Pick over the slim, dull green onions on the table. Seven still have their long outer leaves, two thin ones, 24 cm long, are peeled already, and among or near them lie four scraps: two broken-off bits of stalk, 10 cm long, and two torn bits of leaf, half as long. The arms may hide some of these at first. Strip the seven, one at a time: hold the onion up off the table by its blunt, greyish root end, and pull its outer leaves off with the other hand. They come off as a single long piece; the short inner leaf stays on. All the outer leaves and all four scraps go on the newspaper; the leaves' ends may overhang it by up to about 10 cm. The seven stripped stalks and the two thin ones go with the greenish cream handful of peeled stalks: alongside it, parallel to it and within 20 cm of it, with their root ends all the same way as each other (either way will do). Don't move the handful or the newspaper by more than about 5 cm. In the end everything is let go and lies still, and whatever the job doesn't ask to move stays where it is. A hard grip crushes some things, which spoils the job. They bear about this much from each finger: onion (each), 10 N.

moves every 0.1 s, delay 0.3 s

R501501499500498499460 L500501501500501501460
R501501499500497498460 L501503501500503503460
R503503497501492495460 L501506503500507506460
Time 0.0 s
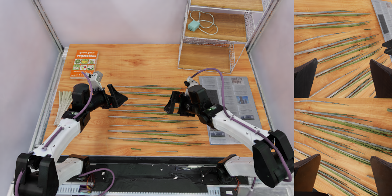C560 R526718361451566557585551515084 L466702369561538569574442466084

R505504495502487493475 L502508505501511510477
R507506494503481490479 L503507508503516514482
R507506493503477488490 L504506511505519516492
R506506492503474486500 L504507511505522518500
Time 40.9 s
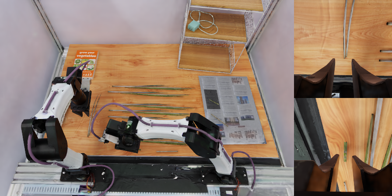C560 R481736320480598503515500599021 L424719356499599515600501499023

R503511500499501497500
R504511499499501497500
R504512499499501497500
R504511500499500497500
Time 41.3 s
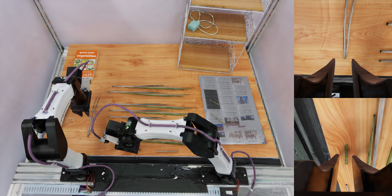C560 R481738319481598502518501598021 L424719356499599515600501499023

R505511500499500497500
R500500500500500500500
hold
hold
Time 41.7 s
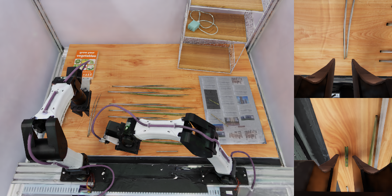C560 R481739319483598502518501598021 L424719356499599515600501499023

hold
R501502500500500500489
R501503500500500499489
R501503500500500499491
R502502500
R502495500
R501488500
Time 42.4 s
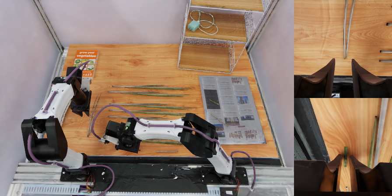C560 R481739319482598502518501598011 L424719356499599515600501499023

R506471502
R514456504
R521453504
R525451505
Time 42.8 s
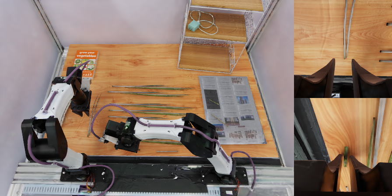C560 R479737320481598503518501598011 L424719356499599515600501499023

R521460505
R517471505
R513482503
R512488501
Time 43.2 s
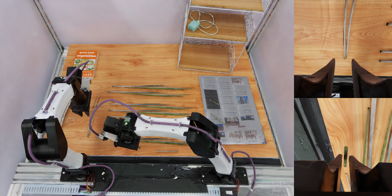C560 R482728320483598502519501598011 L424719356499599515600501499023

R510488502
R508488502
R505490502
R503494501
